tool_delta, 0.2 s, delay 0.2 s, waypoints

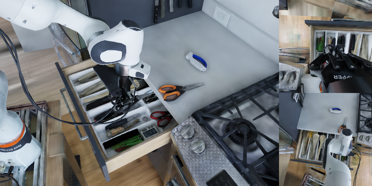R -81 740 593, -17 98 -12, -53 1 85, 27. Camera 798, 0 75 66, 100 0 0

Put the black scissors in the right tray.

R514506577499496502473
